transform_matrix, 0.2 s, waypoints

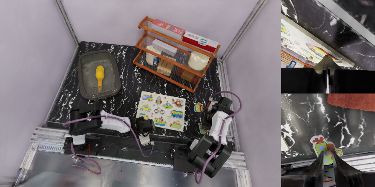R 135 -392 69, 20 -6 -98, -21 -98 2, 12. L 174 -29 15, 43 -26 -87, -36 83 -42, 0. Camera -165 -34 975, 48 3 -88, 6 -100 1
right matrix: 0.959 -0.205 0.196 0.135 -0.198 -0.979 -0.058 -0.392 0.204 0.017 -0.979 0.069; gripper: 0.012
left matrix: -0.829 -0.359 0.428 0.174 -0.493 0.831 -0.258 -0.029 -0.264 -0.425 -0.866 0.015; gripper: 0.000

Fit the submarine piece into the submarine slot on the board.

right matrix: 0.937 0.304 0.175 0.147 0.288 -0.952 0.107 -0.340 0.199 -0.050 -0.979 0.077; gripper: 0.000
left matrix: -0.847 -0.390 0.360 0.162 -0.482 0.849 -0.215 -0.012 -0.222 -0.356 -0.908 -0.007
